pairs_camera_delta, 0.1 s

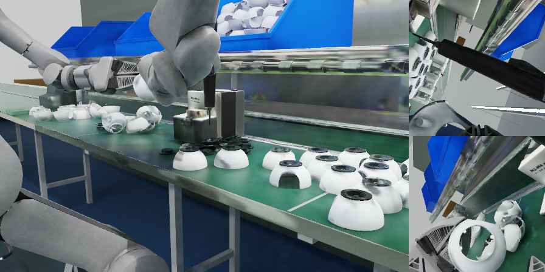R -120 -124 855, -29 -5 96, 52 83 20, 92. L -147 -158 947, 87 5 -50, 16 -97 18, 4. Camera 224, -1 -98 -20

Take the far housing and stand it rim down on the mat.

R: position x=-1 y=+2 z=+0 rotation rx=-0.2 ry=+0.0 rz=+0.0 grip=+1 | L: position x=+1 y=+0 z=-3 rotation rx=-0.5 ry=-0.2 rz=-0.3 grip=-4
